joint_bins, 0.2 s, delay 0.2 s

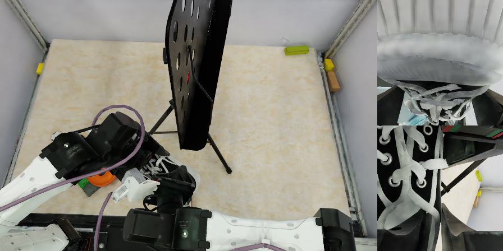R joints 86 90 73 -46 63 -1, 174 -9 219, 90 15 -42, 44 -45 78, 11. L joints -43 73 72 -61 4 -92, 195 61 209, 30 -38 -88, 67 -57 47, 83. Camera -7 -29 884, 42 0 -91, 3 -100 1

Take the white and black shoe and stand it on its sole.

128 128 128 128 128 128 0 128 128 128 128 128 128 254
